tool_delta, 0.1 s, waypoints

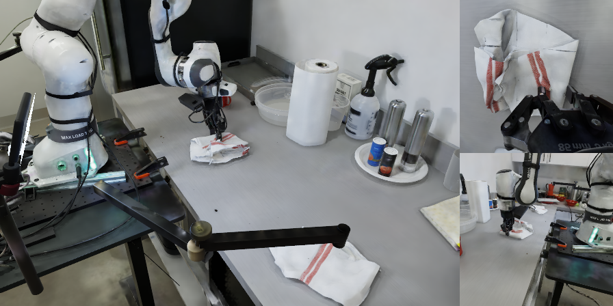R -47 720 1141, 9 99 -12, -49 15 86, 43. Camera 740, 0 57 82, 100 0 0

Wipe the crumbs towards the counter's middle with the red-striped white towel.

R518432520500502497462
